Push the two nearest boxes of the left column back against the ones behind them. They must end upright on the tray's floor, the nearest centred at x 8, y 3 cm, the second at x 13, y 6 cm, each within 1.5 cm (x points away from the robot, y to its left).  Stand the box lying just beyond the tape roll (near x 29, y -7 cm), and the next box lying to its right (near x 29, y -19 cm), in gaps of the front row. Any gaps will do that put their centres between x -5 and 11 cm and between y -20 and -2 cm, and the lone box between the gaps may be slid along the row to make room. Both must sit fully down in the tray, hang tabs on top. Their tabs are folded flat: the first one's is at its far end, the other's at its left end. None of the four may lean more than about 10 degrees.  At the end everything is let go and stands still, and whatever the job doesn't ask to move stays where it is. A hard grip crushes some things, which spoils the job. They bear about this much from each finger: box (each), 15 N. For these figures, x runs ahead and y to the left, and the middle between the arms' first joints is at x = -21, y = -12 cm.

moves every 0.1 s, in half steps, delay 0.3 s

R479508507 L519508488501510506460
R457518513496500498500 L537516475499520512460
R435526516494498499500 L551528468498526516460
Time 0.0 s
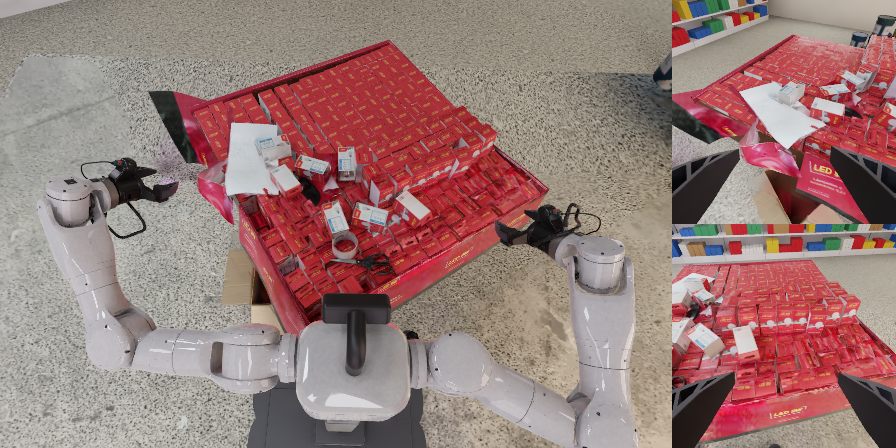C560 R613719380471556577594501535089e625712259 L386720412544558569585498447090e386717302

R430526518494498499500e506478513 L554530465498528518460e498498480
R447520510e503470506 L541524475497522512460e496492482
R449522510496498496500 L539528473496520515471
R442524517496500496500 L551528468498526516489
R445522512496496498500 L543518475499522512500e499498488
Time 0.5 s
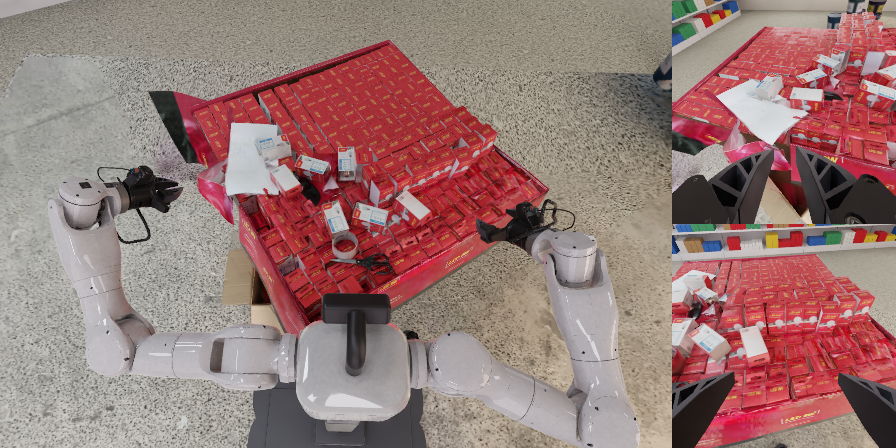C560 R601724383472559575594501534089e626710262 L397724405550563560572508431011e386718299

R445522510494496499500e507480525 L541520475500522514500e498492486
R439524515494500499500e510478535 L549526468498526518500
R447520512 L541524473497520512500
R447520512496496498500 L539522473499520512500
R440522517 L548524466500526516500e499490490
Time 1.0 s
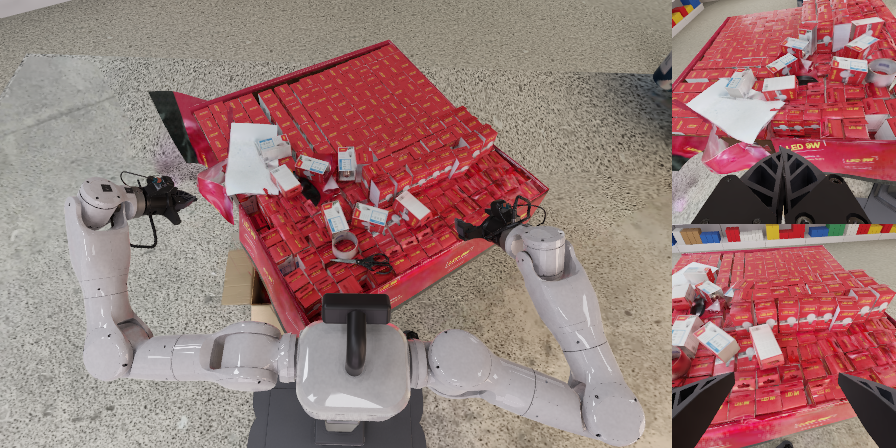C560 R588729387474563573594501533089e628707268 L408729398552571548554517417000e386718297

R443520511496496498500 L541520473498522514500e497486490
R445520510496498498500 L541526473496522515500
R439522515496500498500 L551526468498526518500
R443520511496496498500 L541520473500522514500
R445520512496496498500 L539522471498522514500
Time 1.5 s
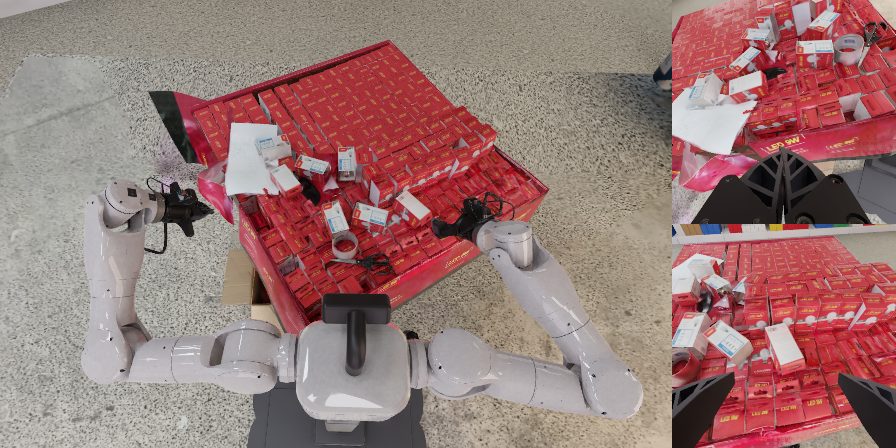C560 R576734391475565571594501533089e630707280 L419734391551577538535522409000e385717295

R439522515494498499500 L548524466498526516500
R445520510 L543520471498522514500
R443520513496498500500 L541520471498522514500
R439526515496500498500 L548522466498528516500
R445522510 L541520473499522512500
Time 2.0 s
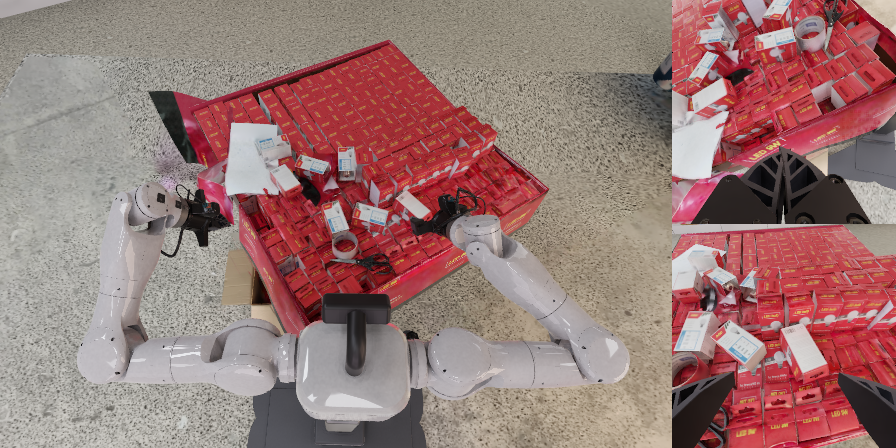C560 R562739395474568568594501534089e631710295 L430738384547584527513524404000e385714295

R447522510494498501500 L541520473500522514500
R442524517494500499500 L549524468500526518500
R447520512 L539520473500522514500
R445518512496498500500 L539520473498522514500
R440522517494500499500 L549522468498526516500
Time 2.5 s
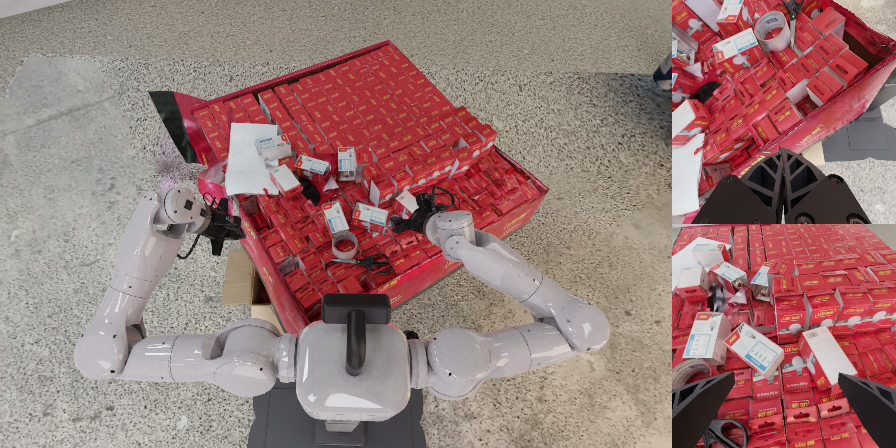C560 R549744398476571566594501533089e627713311 L441743377540590518488524404000e385709297

R447520510 L541518473500522514500
R447520510496498500500 L541520473500522514500
R442524517496500498500 L549524468498528516500
R449522512 L539520471498524514500
R447520512494498499500 L539520471500522514500
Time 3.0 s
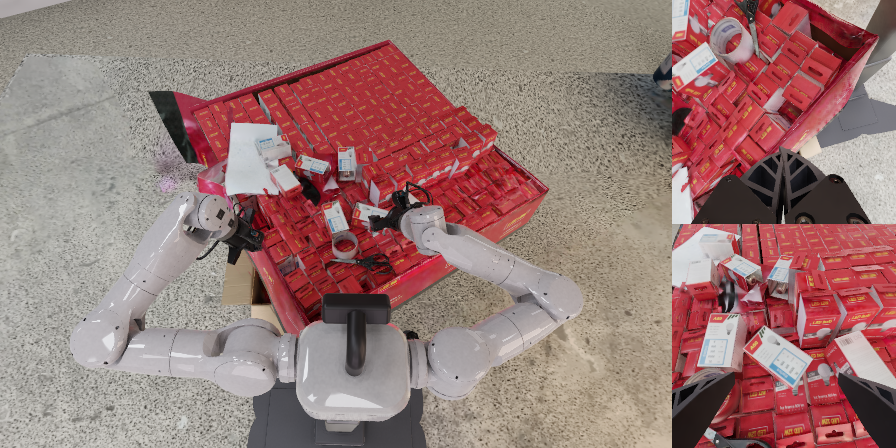C560 R537749402476573564594502533089e619716327 L451747370532594511468522408000e386701301

R442522517 L548524466500526518500
R449518512 L539520471498522514500e524432529
R451520512496500498500e460490539 L539518471498522514500e532426533
R442526517494500499500e451486546 L545518471500526518500
R451520512 L537516474500524516500
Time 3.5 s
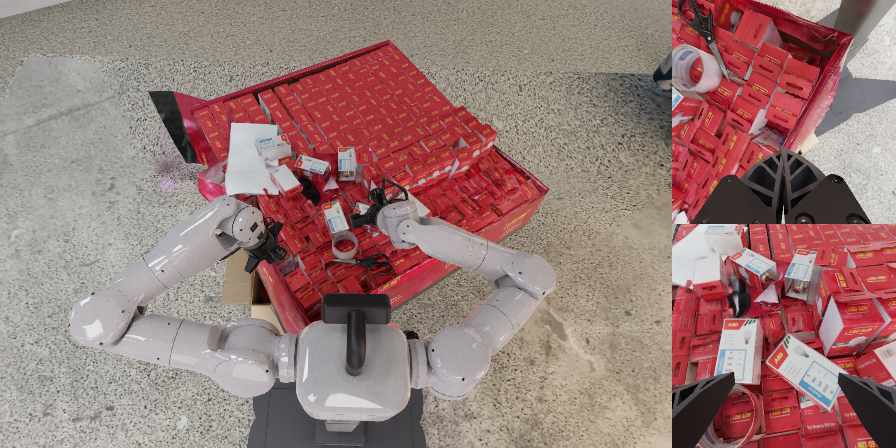C560 R523754405476576561594502534089e609718339 L462753363522598504446515417000e390689308

R457518511496500498500 L531518474500520514500
R457516513 L535518476499520512500
R457516509496500498500 L533518476499520512500e548448535
R467514508e470484522 L526514481499516510500e544456529
R473512507e478480517 L518510484499512510500
